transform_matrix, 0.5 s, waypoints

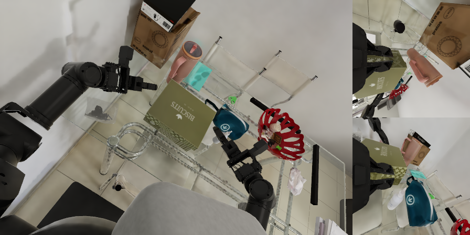R 630 -158 120, 66 56 -50, 12 -74 -66, 11. L 628 188 120, 70 -52 -50, -6 -73 68, 9. Camera 100 100 853, 53 -8 -84, 45 -82 36
right matrix: 0.737 0.122 0.665 0.630 -0.379 -0.740 0.556 -0.158 0.560 -0.662 -0.499 0.120; gripper: 0.011
left matrix: 0.716 -0.058 0.696 0.628 0.441 -0.735 -0.515 0.188 0.541 0.676 -0.500 0.120; gripper: 0.009

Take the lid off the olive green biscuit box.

right matrix: 0.767 0.337 0.546 0.588 -0.054 -0.814 0.578 -0.112 0.640 -0.473 -0.606 0.163; gripper: 0.081
left matrix: 0.744 -0.198 0.638 0.599 0.197 -0.847 -0.493 0.143 0.638 0.493 -0.591 0.165; gripper: 0.081
